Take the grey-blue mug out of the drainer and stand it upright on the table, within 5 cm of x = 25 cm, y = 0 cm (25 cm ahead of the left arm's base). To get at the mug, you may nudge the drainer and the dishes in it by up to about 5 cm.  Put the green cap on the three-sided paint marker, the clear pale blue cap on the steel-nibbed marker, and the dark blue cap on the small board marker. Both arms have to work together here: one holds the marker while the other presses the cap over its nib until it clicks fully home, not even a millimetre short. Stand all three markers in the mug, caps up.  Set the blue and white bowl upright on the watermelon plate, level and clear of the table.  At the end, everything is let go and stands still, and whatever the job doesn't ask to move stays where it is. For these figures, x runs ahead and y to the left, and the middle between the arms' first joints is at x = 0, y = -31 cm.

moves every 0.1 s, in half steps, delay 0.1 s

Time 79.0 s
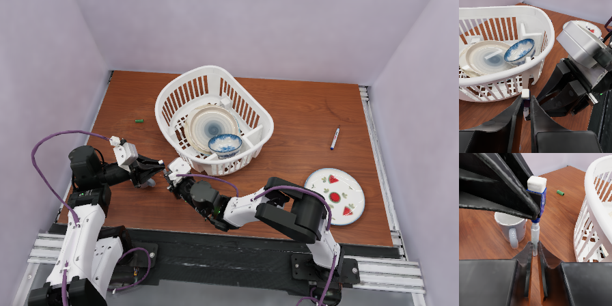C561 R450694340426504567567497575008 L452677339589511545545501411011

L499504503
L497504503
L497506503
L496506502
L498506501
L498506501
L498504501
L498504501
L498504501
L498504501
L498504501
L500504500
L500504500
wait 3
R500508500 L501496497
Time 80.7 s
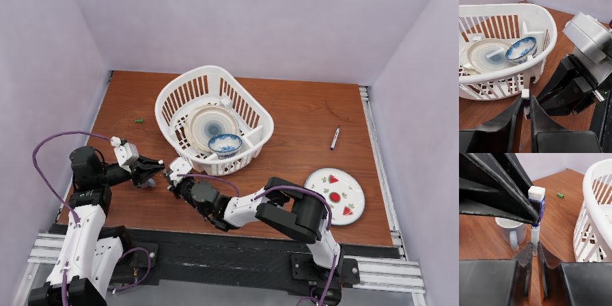C561 R450693340425503567567498575008 L452678339588512546547500412011

R500508500 L501494497
R500508500 L501496497
R500508500 L503496497
R500508500 L501496497
R500508500 L502500499
R500506500 L502504499
R500506500 L502508499
R500508500 L502512499
R498492501502500504492 L501516497499502498490
R495474502502500510492 L501518497497500497490
R493456503506500517492 L499520498493500499490
R493444503507500521492 L500520496490500498490
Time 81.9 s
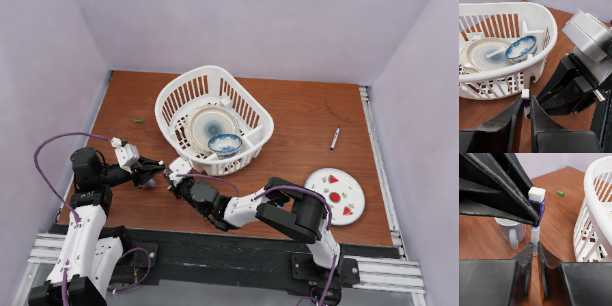C561 R450694340425504567567498575008 L452680339588512546547500412011

R491434504508500523492 L500522496490500498490
R491438504508500523492 L500518496492500497490
R491430504509500524492 L501520493490498498490
R491424504510500526492 L501522493490498498490
R491418504511500528492 L501524493488498499490
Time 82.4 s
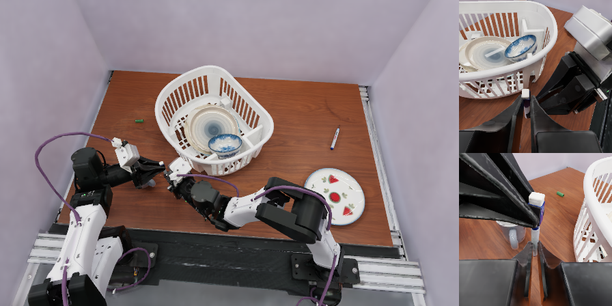C561 R450694340425504567567498575008 L452680339588512546547500412011

R491412504511500530492 L501524493486498498490
R489406505512500532492 L499526494486498498490
R489402505513500534492 L498528492486498498490
R489402505513500534492 L498528492486498498490
R489402505513500534492 L500528491486498498490
R489402505513500534492 L501528493484498499490
R489402505513500534492 L501528493484498499490
R489404505513500534492 L500528491484498499490
R491404504513500534492 L498528492484498499490
R491406504512500532492 L498528492486498498490
R491406504512500532492 L501526493486498498490
R491408504512500532492 L501526493485498496490
R491412504512500532492 L500530491483496497490
R490416502511500530492 L500532491481496498490
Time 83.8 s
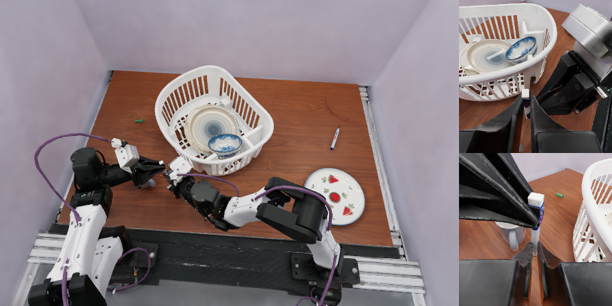C561 R450692340426502567567498574008 L452679340588511546546503411011

R492420502511500528492 L499536489477496497490
R492424502511500528492 L499540489474496496490
R494428501510498526492 L499544489474496496490
R495434502512500525492 L500550487472496495490
R496436500512500525492 L500552487472496495490
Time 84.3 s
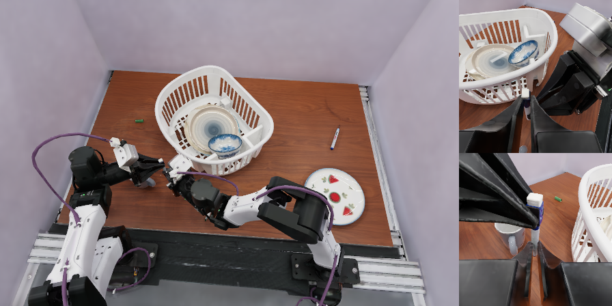C561 R450690341426501568568499574008 L452677340588510546545507411011

R494438501512498525492 L500552487470496496490
R496438500512500525492 L500552485470496496490
R496438500512498525492 L500554485470496496490
R496440500511498524492 L500556485469496494490
R496442500511498524492 L501556484469496494490
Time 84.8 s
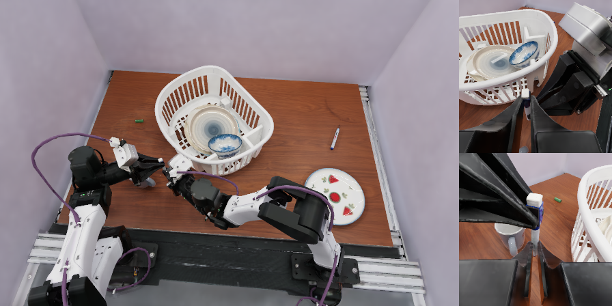C561 R450690341426501568568499574008 L452676340588509546545508411011

R496442500511498524492 L501556484467496495490
R496442500511498524492 L500556485467494495490
R496444500511498524492 L500558485467494495490
R499474498507498515492 L500548487473496495490
R501504497502498504492 L503538488479498497490
R503514497501498502492 L503534488480500496490
R506544495496500491492 L504526489485502496490
R512576492492500482492 L503518492490502498490
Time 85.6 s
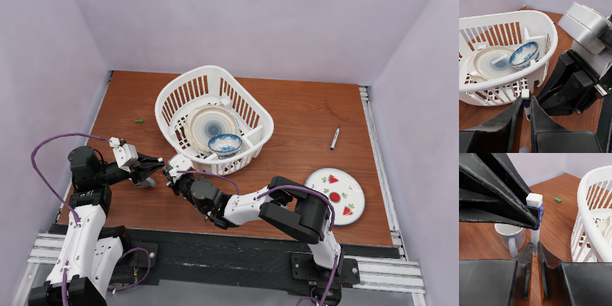C561 R450689341426501568568499574008 L452676340588509546545508411011

R514584492491500480492 L503516492492502497490
R521612488489500470492 L503508492495504498490
R528642485484500459492 L504498494501506497490
R528642485484500459492 L506498493501506497490
R528640485484500461492 L506498493501506497490
R528642485484500461492 L505500491499506498490
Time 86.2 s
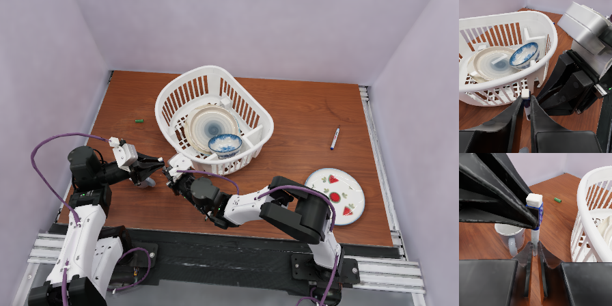C561 R450689341426501568568499574008 L452675340589509546545508411011

R528642485484500461492 L505502491
R528644485484500461492 L505502491
R528644485484500461492 L505502491499506498490
R528642485484500461492 L505502491
R528640485484500461492 L505502491
R530648484484500459492 L506498493502506499490
R529642487484500461514 L506494493504506500490
R528636489484502461513 L504486498509506500490
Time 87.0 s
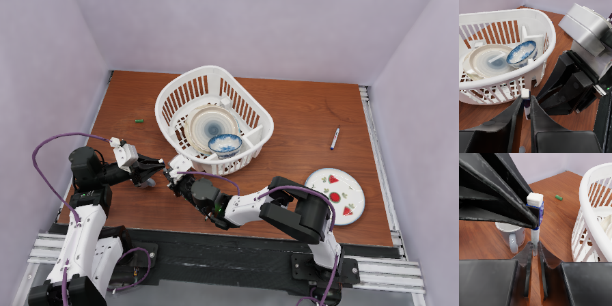C561 R450691340425503567567498575009 L452678340589510545545503411011

R529632491484502461512 L503478501513504500490
R526602495488504468500 L499486503510502502490
R524574495492504477500 L498492505508498503490
R528550489493504485505 L496500506503496503490
R533530485497504493505 L496504506499496503490
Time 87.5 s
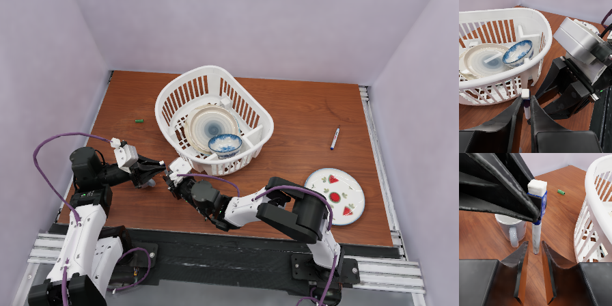C561 R451695339425505566566497575022 L453678338590509543543502410011

R537526481497504493500 L492502510501492502490
R539520480497506493500 L489498514502490504490
R547526478498498481500 L480490523502482505490
R555542477499492470500 L469486529503474507490
R553556482502482455500 L457478540502466510490
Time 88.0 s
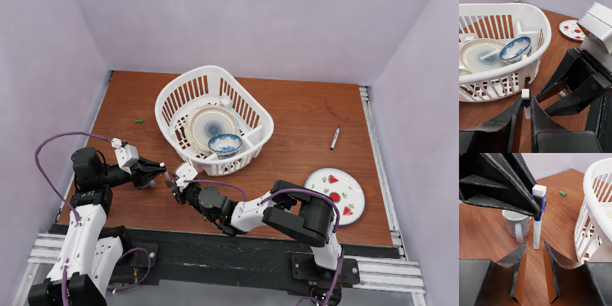C561 R456691333421502562562497579025 L452681339588512546546495412011

R547566487504476446500 L449472547503460512490
R542582492506470436500 L444464552504458514490
R548598498505470429500 L443460553505456515490
R549608497504468426500 L441460553505456515490
R551610492504466426500 L440462552503456516490
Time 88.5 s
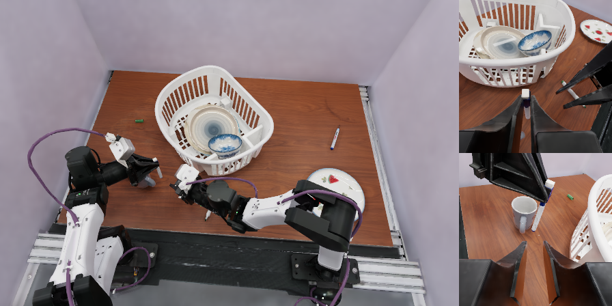C561 R458690331413512548546482587025 L445680344578519560562493422011

R549602491503466428500 L439462550503456516490
R547590492503468435500 L442464546505460515490
R541578492503474444500 L447464542506464513490
R538568496502478451500 L453468537506468513490
R536566497500484456500 L457466535508472512490
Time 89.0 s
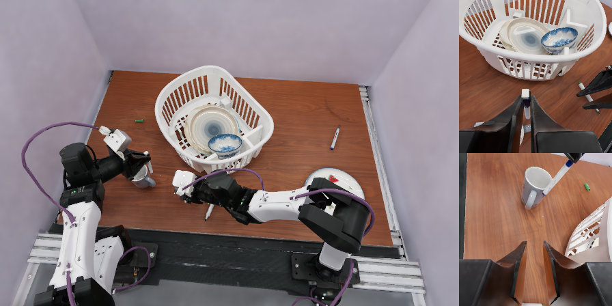C561 R462697329411533531520468592025 L438680348564527572575494435011

R536560501499486459500 L460466533509474511490
R535556504498488461500 L462466533511476510490
R536554506499490463500 L462466533511476510490
R536550506498492466500 L464464532513478509490
R535550504497496470500 L469462529512482508490
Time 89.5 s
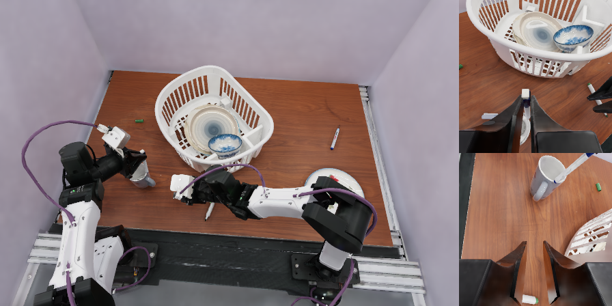C561 R463699328412541525509464593025 L435681350558530575580495440011

R533546505496500473500 L473462528512484508490
R529542506496502477500 L475462527514486507490
R528540509495502478500 L476462524515486509490
R526538510495504480500 L476462524515488509490
R525536506494504483500 L476462524515488509490
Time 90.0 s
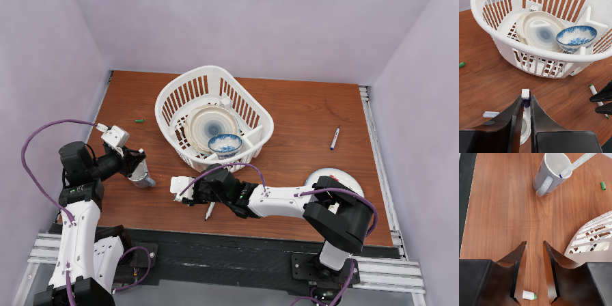C561 R464701329414545523506463593025 L434681351556531577582495443011

R521534502495502485500 L481462522514490507490
R517530499494502487500 L488466517513494505490
R513524499496502491500 L493478510510498502490
R507516501498502495500 L498488505
R503510501 L501496502
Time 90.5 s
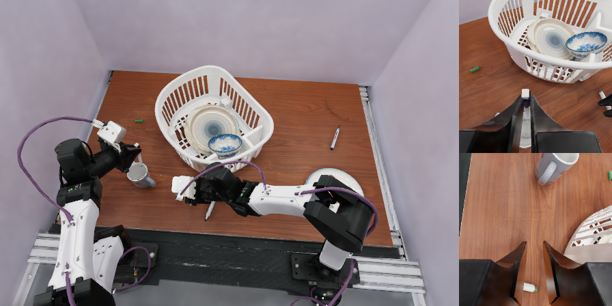C561 R467704328416550523504465594025 L431677353552528581584500446011

R501508502 L504498498
R501506502 L504498498
R500506500 L504500498
R500506500 L504500498
R500506500 L505500496
R500506500 L503500497
L503500497
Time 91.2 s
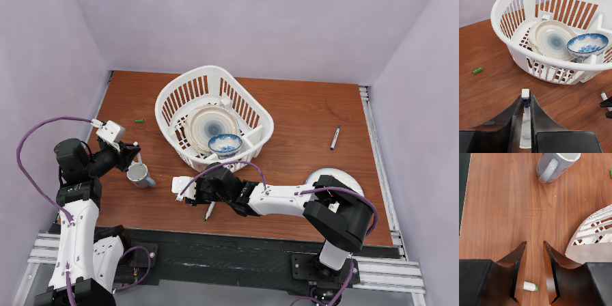C561 R467704328417551523504465594025 L431676354552527581584501446011

L504502498
hold
hold
hold
hold
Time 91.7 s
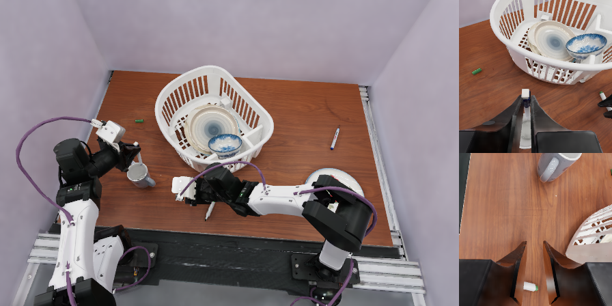C561 R467704328417550523504465594025 L432676354552527581584501446011

hold
hold
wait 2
R504504498500498496500 L499512498
R504504498500496496500 L498522496
R507506497501492488500 L497548493
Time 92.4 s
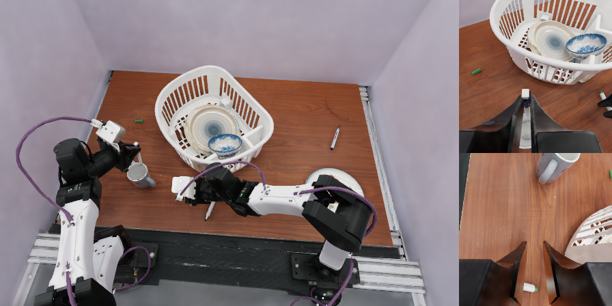C561 R467704329416550523504464593025 L432676353552527581584501445011

R511510495501486484500 L493574490
R515510493503480479505 L490598487
R512506492504474476505 L488598488
R510504489504470474500 L490578492506500504490
R510506484504466474500 L491564495507500506490
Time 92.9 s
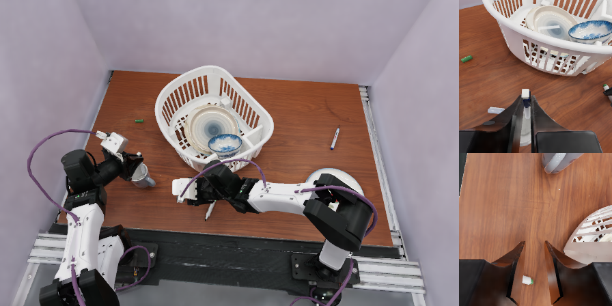C561 R469706329421558518493461592029 L431691351552529580584496446011

R516512482501466473500 L494550496510502507490
R519518478500466471500 L494542496510502507490
R520518477499466470500 L494532496507502506514
R519516478499466470500 L497520497506500504514
R520514477500466471500 L497510497506502504513
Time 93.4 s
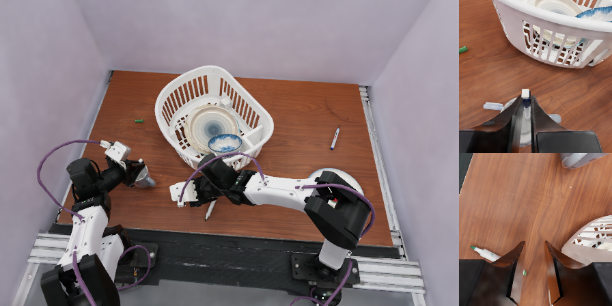C561 R471708328428569508472461587029 L430697351552528581584498446023

R523516478500466471500 L498510496
R525516478498468472500 L499498494
R521512479497470475500 L501488493
R519510478495474478500 L499478494
R515506480495480485500 L498478496
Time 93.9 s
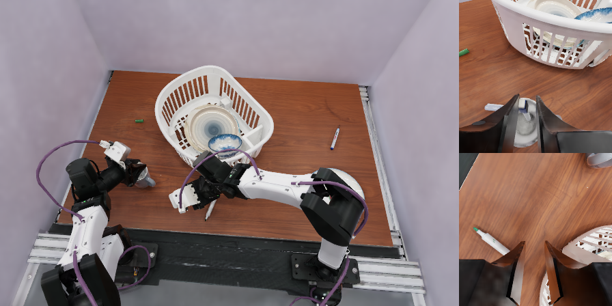C561 R474710328439580500452463580029 L430694351553526581584500446024

R513504481494482487500 L498482496
R511502482492484488500 L499492494
R508500483493484490500 L499492494
R508500483493486490500 L498486496
R510500482493486490500 L498486496
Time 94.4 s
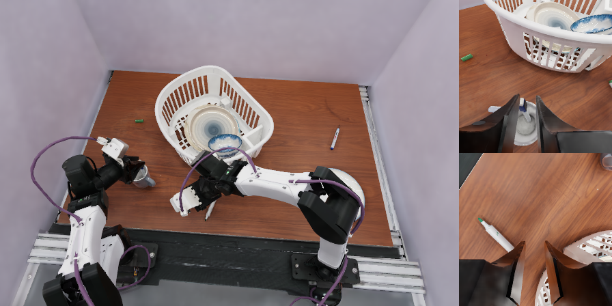C561 R475711327444583497446466576029 L430691351553527581584499445024

R510500482493486490500 L498486496
R506498484494488492500 L498494496
R504498485493492494500 L498500496
R504498485493494494500 L498504496
R502496486492496497500 L498504496
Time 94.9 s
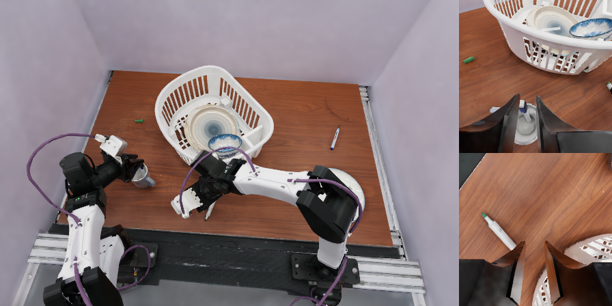C561 R476712326447585495441467574029 L430689351553527581584499445024

R500496487492496497500 L497504497
R500496487493496499500
R501498488495496498500
R502500490
R500500496
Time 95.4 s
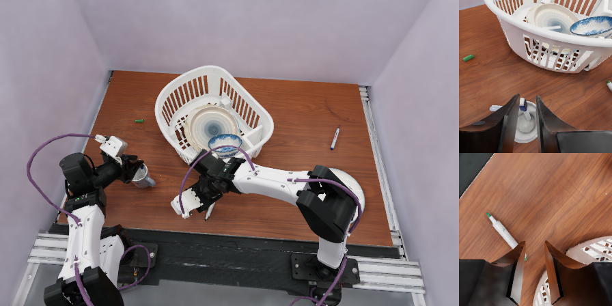C561 R477711325448585492440471574029 L430689350552528581584499446024

hold
hold
hold
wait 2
R504502498502492495500 L496492515489488496500
R508506498503484488500 L490486531480476489500
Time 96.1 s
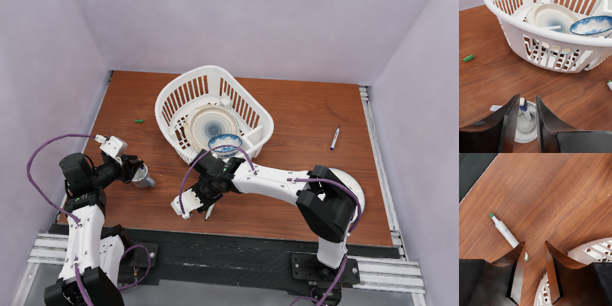C561 R477711325449586491438471573029 L429688351552528581584499447024

R515510495504478480500 L483492545471464485500
R523514494504476476500 L479508549465456481500
R531516490505474472500 L474528549460450479500
R534516493506472469500 L470530549461448478500
R535516495507472468500 L469526552464446479500
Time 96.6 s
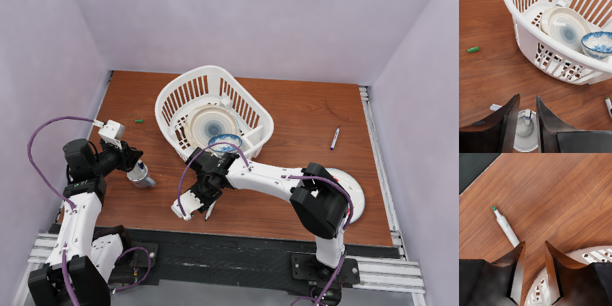C561 R478712325460590485426477563029 L427689360539540583592481466024

R538518491507470468500 L467520553467446480500
R539518489507470466500 L469520554468446482500
R539516489507470466500 L471522553466446483500
R540516491507470466500 L472526550466444483500
R542516490508470465500 L471528548466444483500
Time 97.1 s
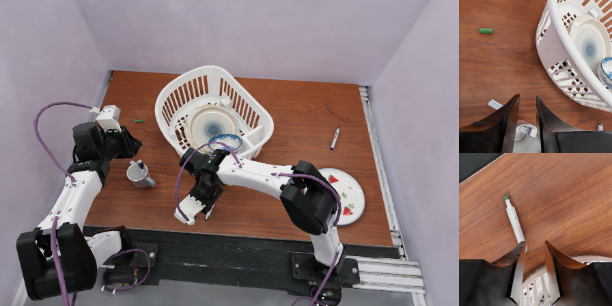C561 R480715324476595482413487548029 L423692370522554581594467497024

R544514491508470465505 L470530545466444483500
R542514492508470465505 L472530544467444484500
R536510492505478472500 L473530543467444484505
R531506495503486479500 L477532541468446484505
R527504496503492483500 L476534539468444484500
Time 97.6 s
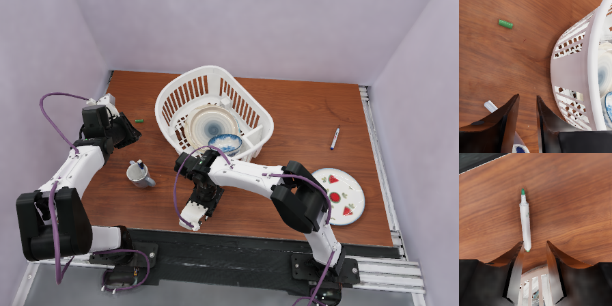C561 R483716323489598482407496536033 L419696380507568573587460529028

R525502497503494488500 L475536538467444484500
R521502497504496489500 L477536537467444486500
R521502497504496489500 L479534536467446486500
R518502496502498490500 L479538531467446486500
R514502496501498493500 L480540529466446487500
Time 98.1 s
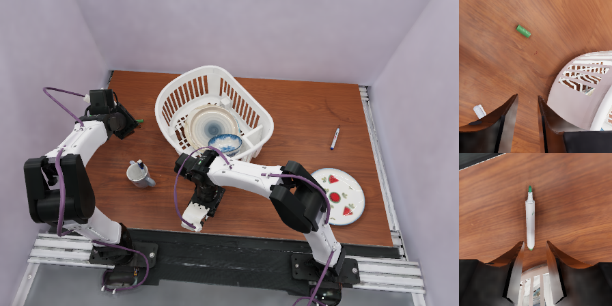C561 R485716323493598483406499534033 L416700389496580560570459558029

R509502496 L482542528464444488500
R505502498 L483544525464444488500
L484544523464444488500
L483546516462446489500
L482546515462446489500
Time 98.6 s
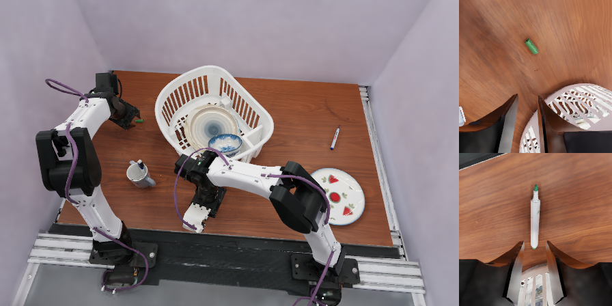C561 R486716323494599484406500534033 L413705398492589545548464580029

L482546515462446489500
L481546511463444491505
L483548510461444491505
L482540495467458495500
L481538491468460497500
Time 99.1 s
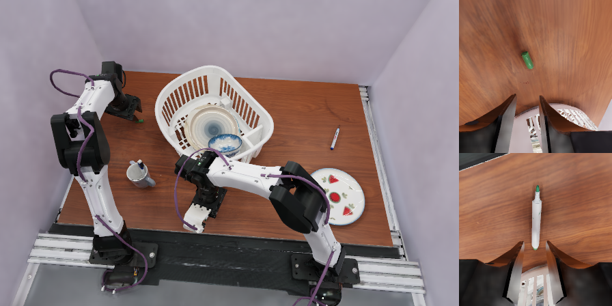C561 R486717323495598483406501534033 L413710408492595529522473594033

L479536483471462498500
L477532493472462497500
L481532487476470500500
R496498502 L484532483476474500500
R496498502 L487530482478476499500
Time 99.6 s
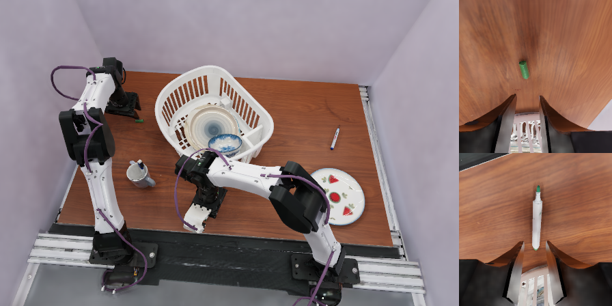C561 R486717323495598483406501534033 L411713410493598518505482598033

R496498502 L488528488478476501500
R496498502 L488530488479476498500
R498498501 L489532485478474499500
L492530482479478498500
L492526477482484499500
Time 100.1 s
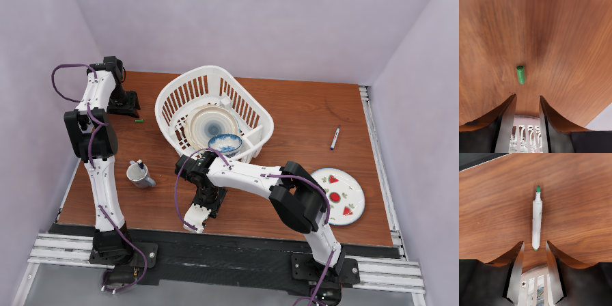C561 R486717323495598483406501534033 L409715413494599513493487599033

L495522474483490501500
L495518476486492502500
L495518478486494504500
L495520480488494503500
L494518481489496505500
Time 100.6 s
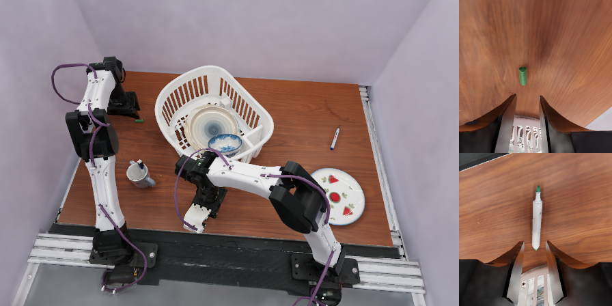C561 R486717323495598483406501534033 L409716411495599509490490599033

L494514487494496505500
L493508490495498504500
L495506494
L497506493
L498506495
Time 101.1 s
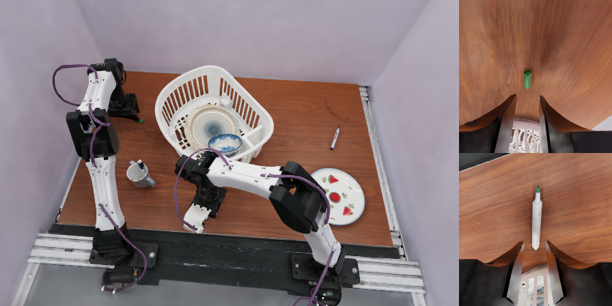C561 R486717323495598483406501534033 L409717410493600507489492599033

L500506496
hold
hold
hold
hold
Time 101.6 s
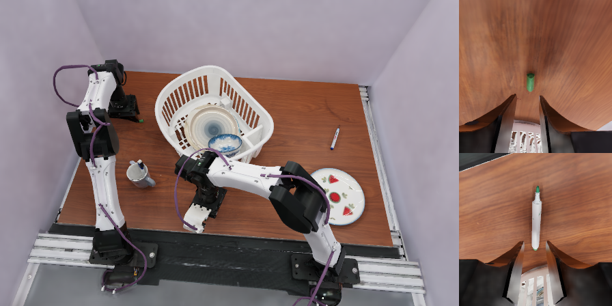C561 R486717323494598484406500534033 L409718409493600505489494599033

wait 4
R497512497 L494512507500504500500
R496528495 L489526509500510500500
R497538497 L489536509500510500500
R499546494 L488538512503508501500
R500548496 L491534513504506500500
R499552494 L495534509504504500500
R501548493 L497526508
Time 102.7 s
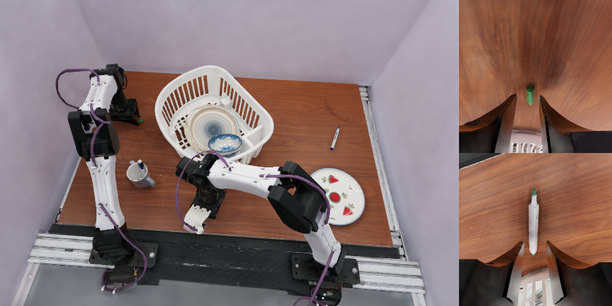C561 R485720324492599485406498534033 L407724410493600505492495600033

R503542492498502495500 L497516508
R505534491497502493500 L497508508
R507530490497502493500 L497508508
R507528490497500493500 L497508508
R507528490497500493493 L497510508503502501494
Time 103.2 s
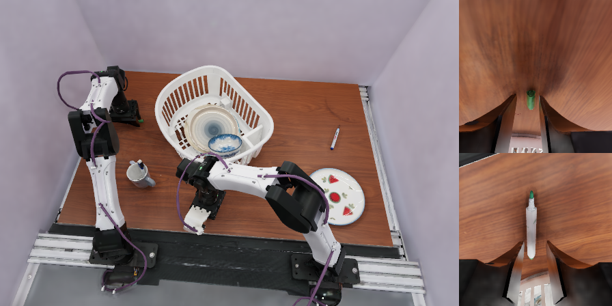C561 R485723324492599485406497534033 L408725410493600505492495600033

R509528491497500493493 L497510508503502501494
R508520494498502495491 L497510508504502500491
R505510498498502496495 L497510508504502500495
R505508498498502496474 L498510510504500500474
R505508498498502496476 L497508512504500500477
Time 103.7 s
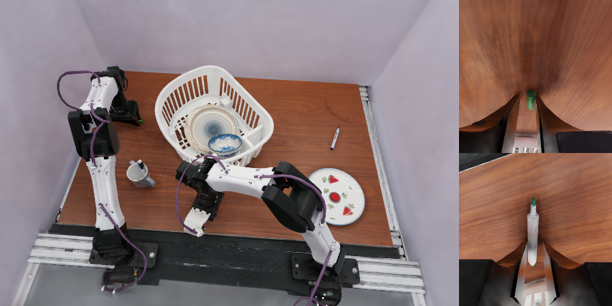C561 R485725323493599485406498534013 L408725409493600504494495600013

R507508497498502496486 L495508513504498500487
R509506496498502496489 L497506512504498500490
R509502496498502496489 L497502512504498500490
R509500496498500496489 L497500512504500500490
R509488496 L497488512
R509478496 L497476512
R505454496494508501490 L500448509506504499490
R500432496491514504490 L503422503509510500490
R497432497494512505490 L505428496506510499490
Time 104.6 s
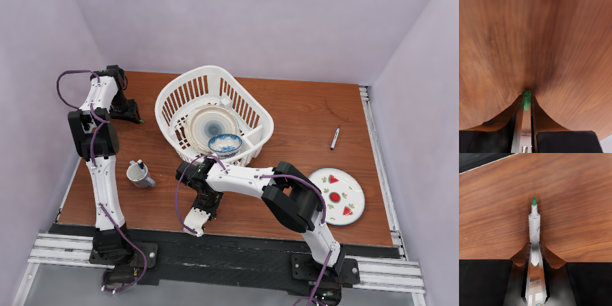C561 R486723322495598481407502536012 L407724410493600506495494600011

R488438503498510510490 L506436493504508498490
R491448504500506509490 L504438498506504499490
R493452508502504510490 L504436500508504498490
R489452509504502509490 L503438503508504498490
R487452510505502511490 L503438503508502498490
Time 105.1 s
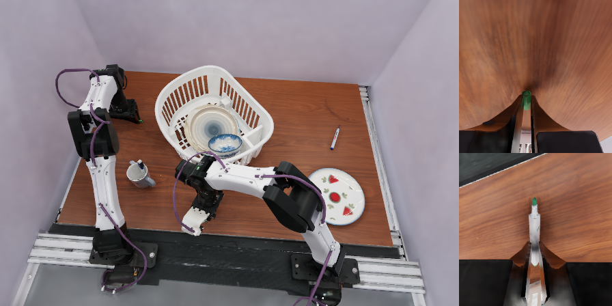C561 R486722321495598479408503539012 L408723409493600504497495600011

R487454510505502511490 L502442505508502498490
R491464509504502509490 L502456505508502498490
R496482506 L503478503
R500500504 L504502498
R503510503 L503516497
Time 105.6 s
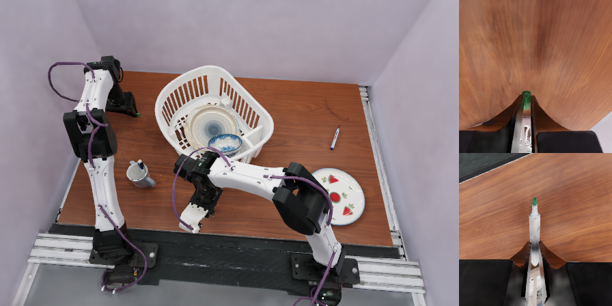C561 R484715322489598482408497539012 L408714410493599510498490599011

R503510503 L501518497
R503510501 L499518498
R500510500 L499518498
R500510500 L499518498
R500510500 L499516498
R500510500 L499516498
R500510500 L499516498
R500510500 L499516498
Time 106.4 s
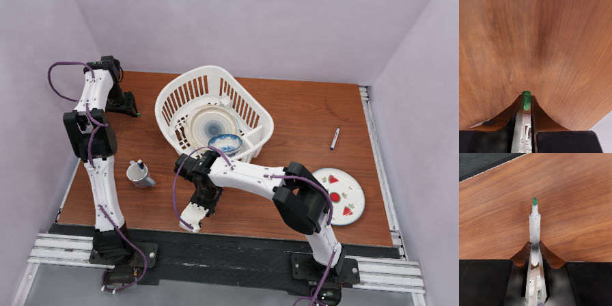C561 R484715322490598482408498539012 L408714410494599510498490599011

R500506500 L499516498
L499514498
L500508500
hold
hold
